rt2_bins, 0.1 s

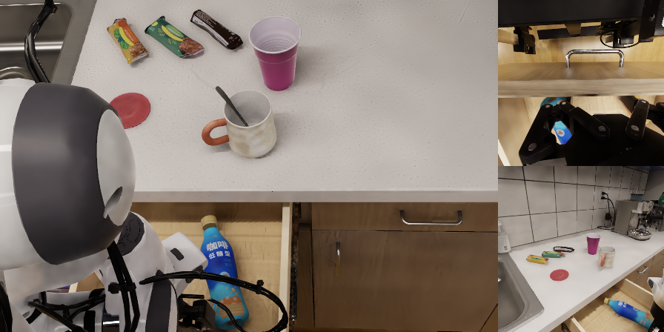R 310 25 -90, 1 1 -100, 4 100 1, 87. Camera -9 -201 841, 56 10 -82, 2 -99 -10

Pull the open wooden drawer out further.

0 128 128 128 128 128 128 0
